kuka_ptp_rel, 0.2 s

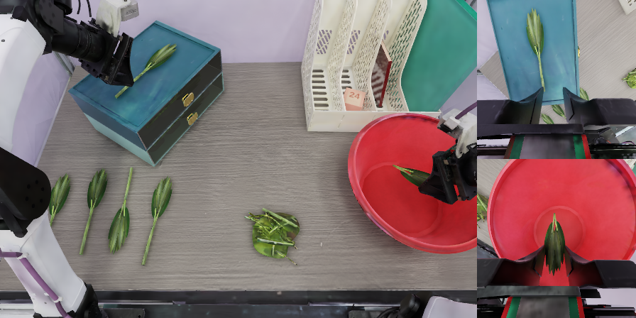R joints -33 80 59 -53 -36 -60, 270 -386 136, 51 38 -77, 56 -83 -4, 42. L joints 1 117 124 -64 23 34, 480 269 238, 50 -39 -77, -63 -77 -2, 40. Camera -7 4 707, 50 2 -86, 1 -100 -2

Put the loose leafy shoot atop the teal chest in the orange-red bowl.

R: PTP_REL {A1 -0.36, A2 0.95, A3 -4.51, A4 5.21, A5 0.05, A6 -0.31}
R: GRIP(35.5)
L: PTP_REL {A1 0.82, A2 3.68, A3 6.26, A4 -3.41, A5 -1.08, A6 -1.05}
